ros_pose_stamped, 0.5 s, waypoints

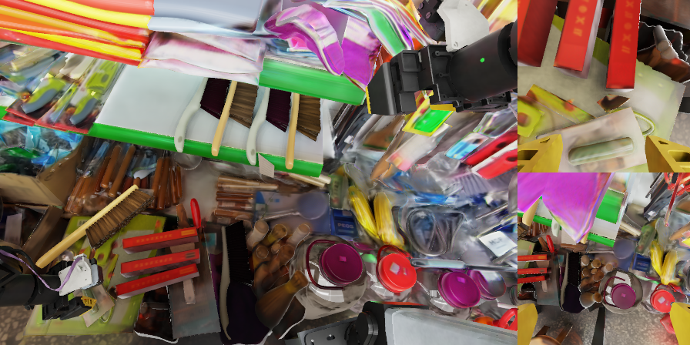R 270 -275 311, 48 1 -88, -2 -100 -3, 93. L 235 295 -204, 6 -51 -86, -98 -19 4, 55. Camera 49 16 537, 51 -23 -83, -22 -97 13
right_pose: {position: {x: 0.2703, y: -0.2745, z: 0.3115}, orientation: {x: -0.969, y: 0.013, z: -0.248, w: 0.010}}
right_gripper: {position: 0.0930}
left_pose: {position: {x: 0.2353, y: 0.2954, z: -0.2043}, orientation: {x: 0.746, y: -0.611, z: 0.194, w: 0.183}}
left_gripper: {position: 0.0553}

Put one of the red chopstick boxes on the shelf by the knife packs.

right_pose: {position: {x: 0.2702, y: -0.2745, z: 0.3115}, orientation: {x: -0.969, y: 0.013, z: -0.248, w: 0.010}}
left_pose: {position: {x: 0.2221, y: 0.2801, z: -0.1999}, orientation: {x: 0.719, y: -0.667, z: 0.143, w: 0.135}}
left_gripper: {position: 0.0562}
